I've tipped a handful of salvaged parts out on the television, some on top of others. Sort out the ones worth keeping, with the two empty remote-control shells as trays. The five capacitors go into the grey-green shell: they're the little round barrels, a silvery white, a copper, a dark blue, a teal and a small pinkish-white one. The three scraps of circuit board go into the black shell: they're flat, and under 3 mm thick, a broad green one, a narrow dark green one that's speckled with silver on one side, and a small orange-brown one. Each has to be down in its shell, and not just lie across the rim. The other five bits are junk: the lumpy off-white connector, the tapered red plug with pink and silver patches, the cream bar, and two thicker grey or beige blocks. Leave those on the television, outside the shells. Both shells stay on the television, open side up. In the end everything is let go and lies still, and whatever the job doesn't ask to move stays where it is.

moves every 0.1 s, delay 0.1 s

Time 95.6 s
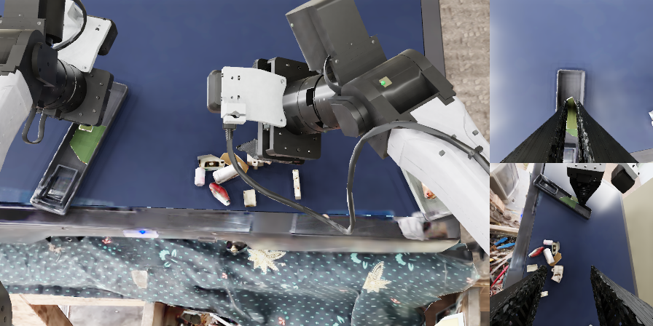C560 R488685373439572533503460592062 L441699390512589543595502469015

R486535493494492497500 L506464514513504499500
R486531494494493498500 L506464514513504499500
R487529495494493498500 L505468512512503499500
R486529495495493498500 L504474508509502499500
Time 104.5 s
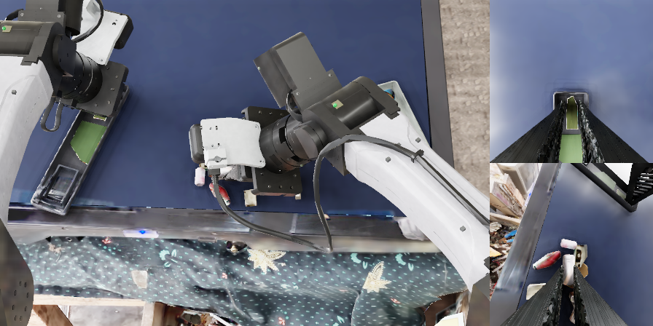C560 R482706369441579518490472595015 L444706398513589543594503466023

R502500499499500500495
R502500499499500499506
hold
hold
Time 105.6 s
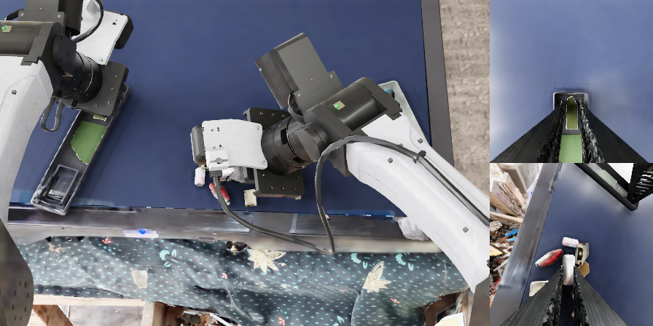C560 R484706368442580518491471595015 L444706398513589543594503466023

R500425498512500510500
R500420497513499511500
R500428497512499510500
R499438498510499509500
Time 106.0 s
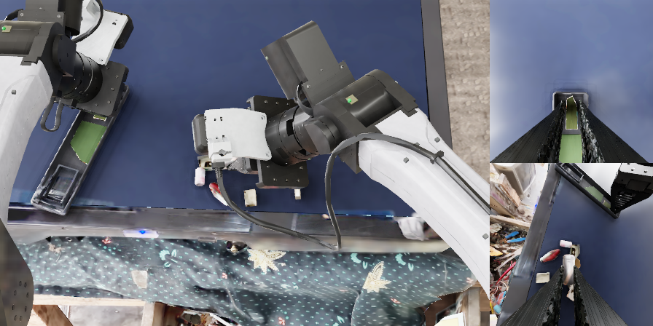C560 R484695367440576523492466594015 L444706398514589543594502466023

R498448499509499508500
R505454502506504507500 L499485499503500500500
R512454505505510507500 L499470498506499500500
R516454506504513507500 L499458498508499500500
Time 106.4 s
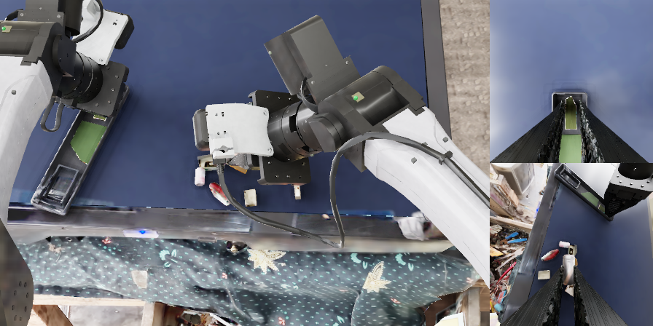C560 R485694367440577524493466594015 L445706397515589542594501465023

R520454507503516507500 L498444499512499500500
R521454512504518508500 L497434500514499500500
R522456514504519509500 L496432499515499500500
R524457516503522509500 L497448500512499501500
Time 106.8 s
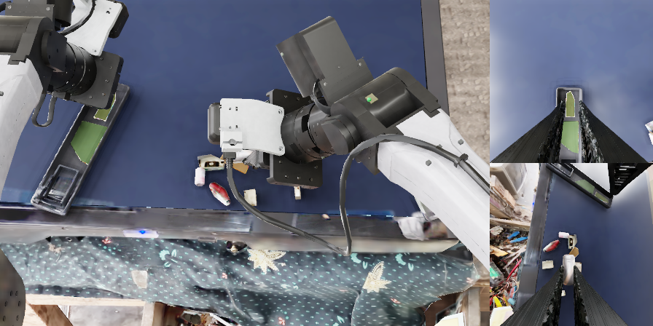C560 R492694367446580528506471595015 L445694396516585549594503465023

R526456519503524510500 L497464501508499501500
R525454519504524510500 L510478494505503502510
R524454519505523510500 L522483487504508502510
R520454517506521511500 L532483482504511502506
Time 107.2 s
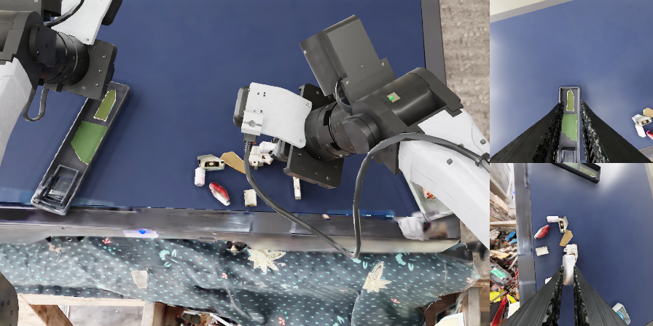C560 R500694370454582534526476594015 L446691394517585550593503464032

R519455516506520511500 L540478480506514503511
R519456516506520511500 L541475482508515503511
R519455517507520511500 L538476484508515503506
R520455518507520511500 L537477486508515502511
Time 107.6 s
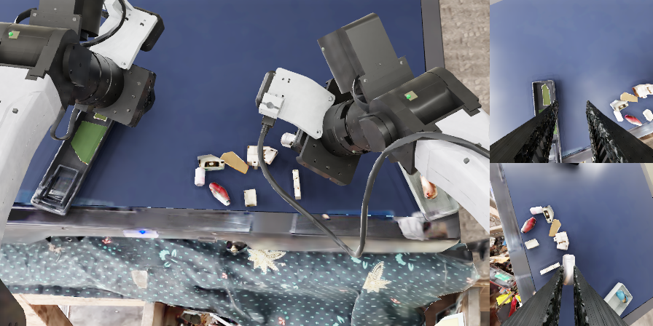C560 R506694372459583538542480588015 L459691384523587544587502451043

R521455517507520511500 L537479487508515502511
R520455517507520511500 L537481486508515502506
R521456517507520511500 L538482485508515502511
R521456516507521511500 L539482484508515502511
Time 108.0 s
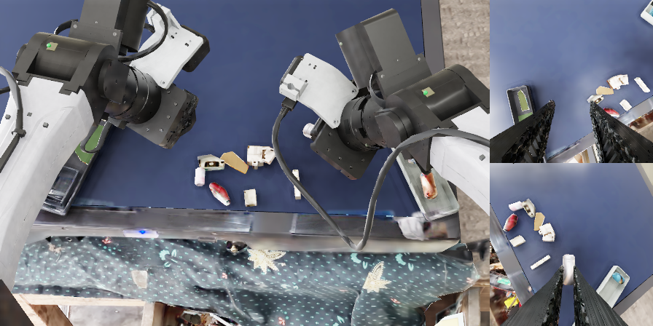C560 R513694375465584542557483580015 L471691378528587540579503438059

R521457515508520511500 L537482486508515502506
R522457515508520511500 L531495491505513502505
R522457516508521511500 L524508496502510503500
R520456517509520511500 L517517500500508504500
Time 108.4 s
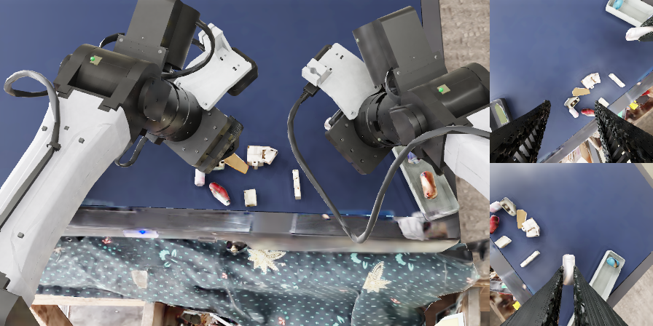C560 R518695376470585544569487571015 L481692372532588536570504429067

R524457518509522512500 L511516503500505504500
R527457518508525512500 L507515505500503503500
R531459520508527513500 L504510506501502503500
R531461521508527512500 L502506506502502502500
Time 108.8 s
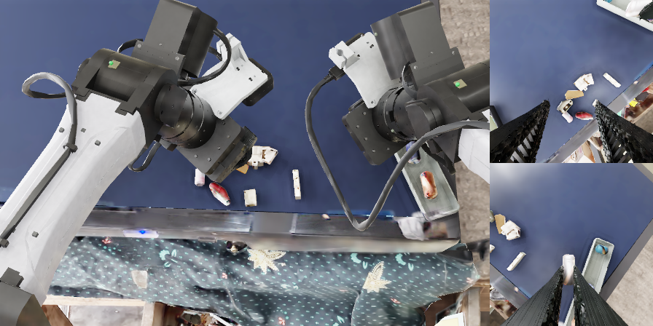C560 R527695379478585547584492554015 L484694371532589533567503426068

R522461517509521511500 L502506506502502502500
R515468514509516509500 L502506506502502502500
R509473513508512507500 L502505506
R507477513508510506500 L502504506
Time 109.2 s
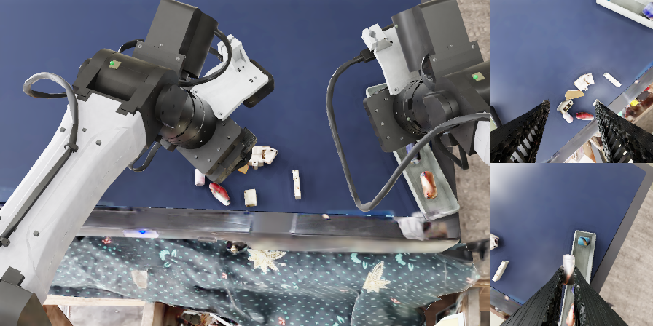C560 R533696381483586548592495540015 L484696371532589532566504425068

R507478514508509506500 L502500506
R506481514507508506500 L501496505
R506483514507507505500 L500494505
R505486514506507505500 L499495504
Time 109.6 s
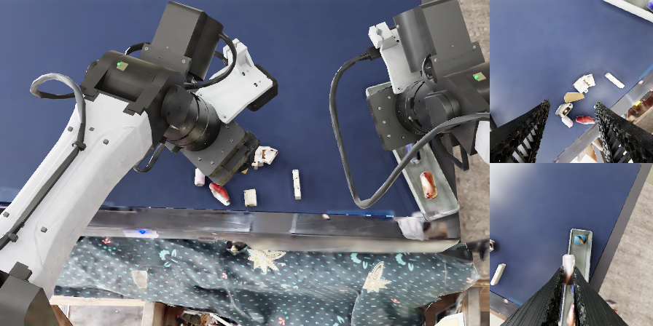C560 R534696381485586549594496535015 L485697372532589533566504425068

R505489514506506504500 L499495503
R505491515505506504500 L499496502
R504491514505505504500 L499497501
R503488514506505504500 L500498501
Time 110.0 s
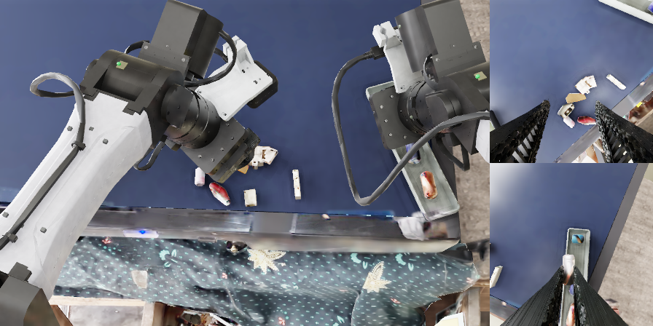C560 R535697382486586548594497533015 L485696372531589534566505425068

R502484513507504504500
R502482513507504504500
R501482513507503504500
R501482513507503504500
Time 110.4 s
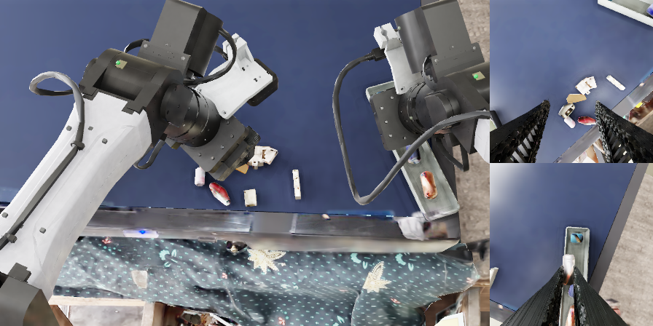C560 R535698382487587548595497532015 L485696373531588534566506425068

R501482513507503504500
R500483511507502503500
R498485508506501503500
R498487505504500502500
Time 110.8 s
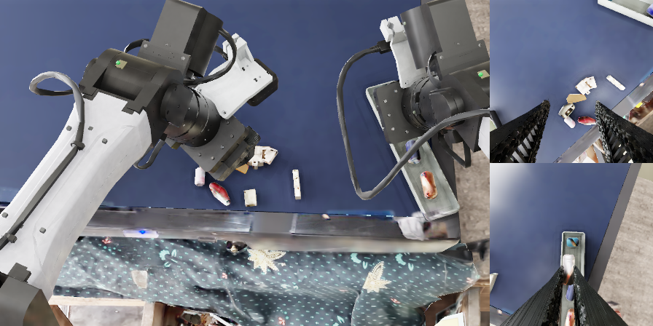C560 R536697385486585551596498529015 L485696373531588534566506425068

R498489502
R499491500
R500495499
R500497497
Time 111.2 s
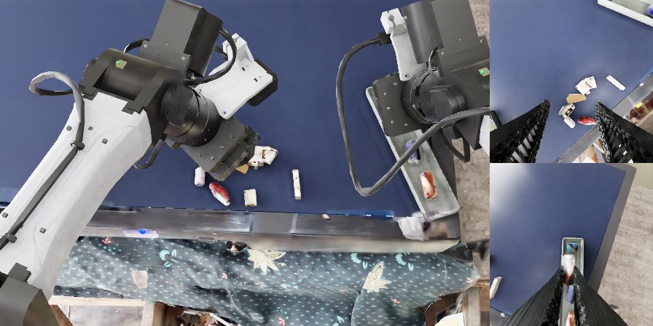C560 R535695386485583553596498529015 L485696373531588534566506425068

R500497498
R500497498
R500497498
R500497498
R500497498
R500497498
R500498498
R500498498
R501499498
R501501498
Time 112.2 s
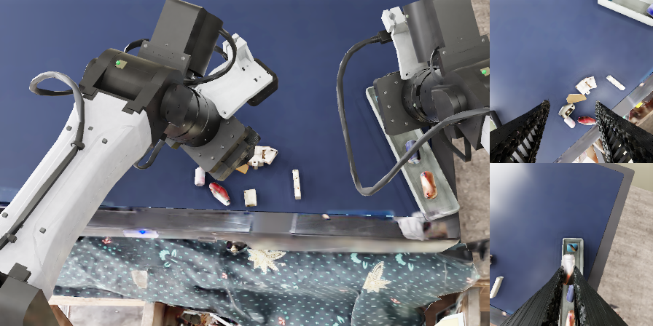C560 R536693386485583554596499529015 L485696373531588534566506425068

R501502498
R501503498
R501503499
R502513502 L501509498498500501495
R502521504 L503517497496499502495
R503527506499501499500 L504522496495499502492
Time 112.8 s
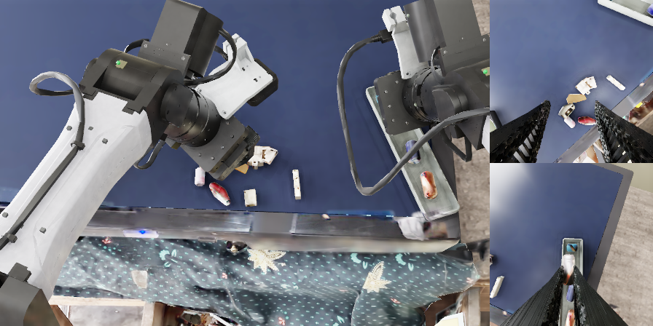C560 R536694386485583554596499528015 L485696373531589534566506425066

R501525506 L504520496496499502493
R499524507 L503517496496499502495
R498524507 L502516497496499502500
R498526506 L501518497496499502500
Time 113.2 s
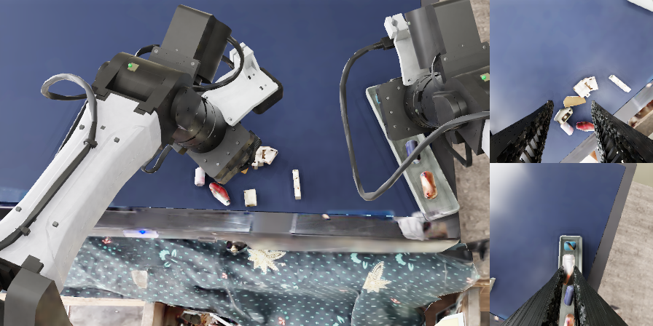C560 R537698386486583553596498528015 L486701372530590531565504424057

R498525506 L501517497496499502500
R498524507 L501514497497499501500
R498522506 L501509497
R498521506 L501511497497499501500
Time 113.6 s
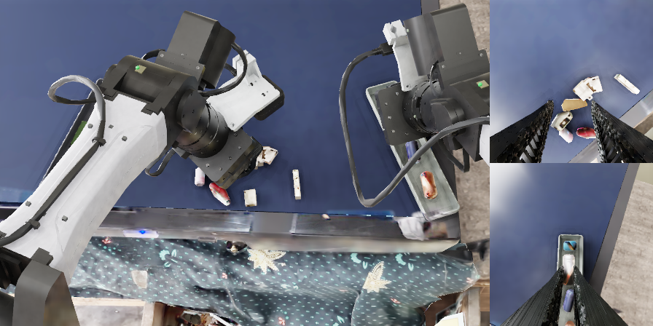C560 R537700386486583554596498528015 L486705372529591529565503424057

R499520505 L501513497497499501500
R499519505 L501514497497499502500
R499520504 L501510497
R499520504 L501507497
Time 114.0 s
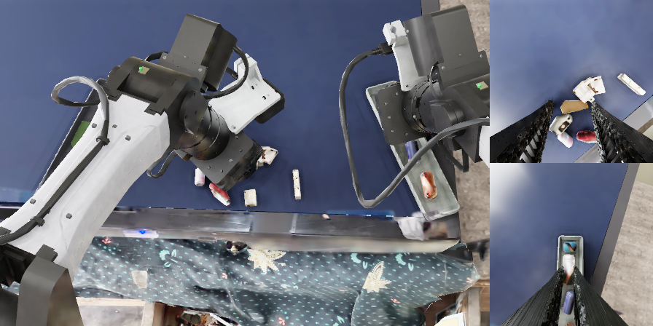C560 R536700386485582555596498528015 L486706372528592527565503424057

R499519503 L501507497
R499517503 L501507497
R500515501 L501506497
R500509500 L501506497
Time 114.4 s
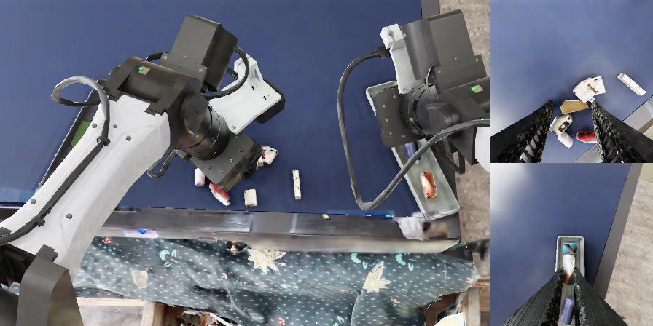C560 R536704387486583554596498528015 L486707372528592527565503424057

R500502500 L501506497
L501506497
L501506497
L500506497
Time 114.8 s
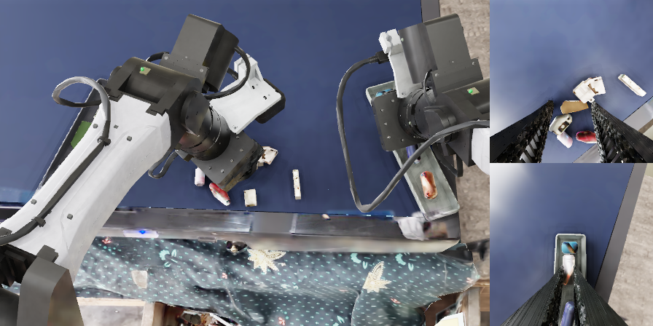C560 R536705387486583553596498528015 L486707372527592528566503425057

L500506497
L500506497
L500506497
R500499500500500500514 L500504497498500500495
R500498500500500500507 L500502497498500500495
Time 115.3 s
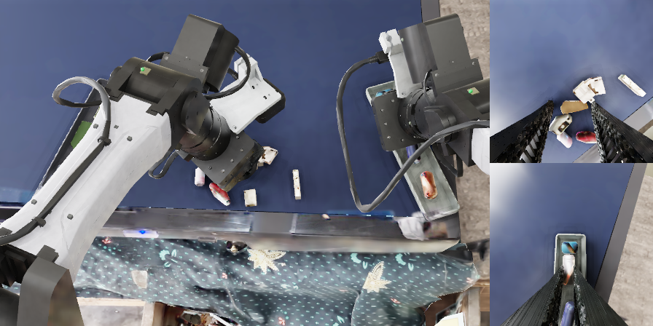C560 R536705387486583553596498528019 L486706372527592528566503425055

L500502497498500500492
L499502498498500500492
L499502497498501500492
L498502498498500500492
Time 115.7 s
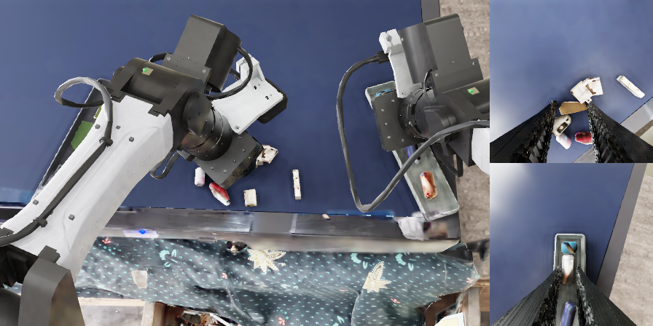C560 R536705387486583553596498528023 L486707372528592528566503425045

L498502498498500500492
L498502497498500500492
L498502497498500500492
L498502498498500500495
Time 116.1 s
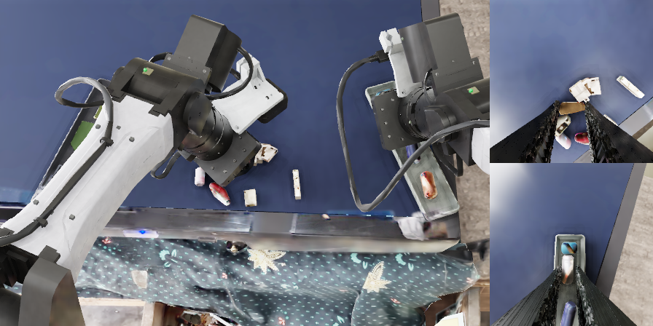C560 R536704387486583554596498528023 L487707372528592528566503425039

L498501499499500500495
L499501499499500500506
L499501499
L499501499
L499501499
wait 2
L500501498
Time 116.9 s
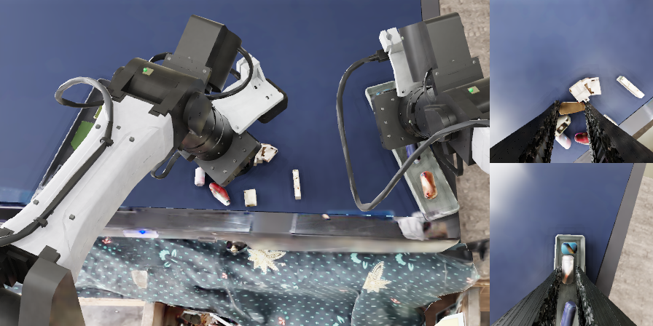C560 R536705387486583553596498528023 L487707372528592528566503425039

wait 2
L499486497502501499500
L498471496505500497500
L498463496507500496500
R500481499504500501500 L498445494511500495500
R501461497508500503500 L498426493515501493500
R501462498508500503500 L498428496516500493500
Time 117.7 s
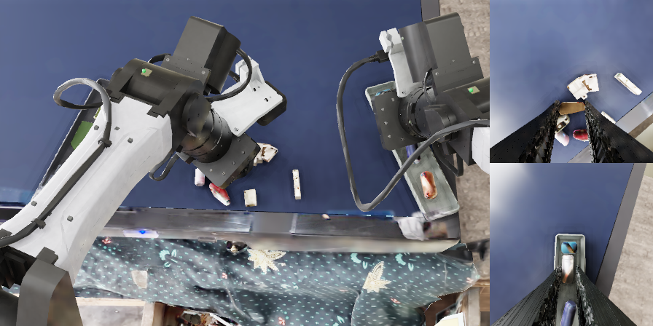C560 R536704387486583553596498528023 L486705370527593526566502425039

R501444496512500504500 L499415500520500491500
R502431495514500505500 L499412500521500491500
R502442495512500504500 L500426500518500492500
R501457496509500503500 L500437502516500493500
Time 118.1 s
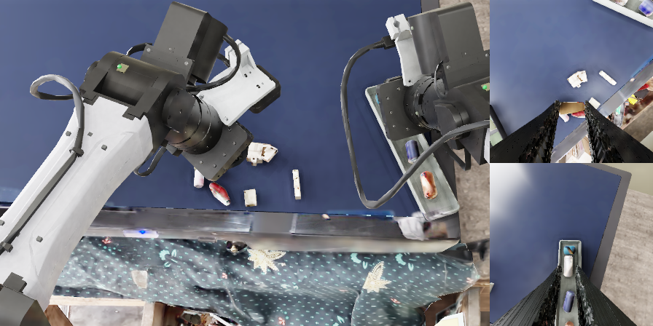C560 R536692387484578560596499528023 L485692368531589534566505425039

R501474497506500502500 L501447504515500494500
R487483493505501502500 L490452507514504496500
R472483488506502502500 L480452509515508498500
R461484485507504503500 L472452511515512500500
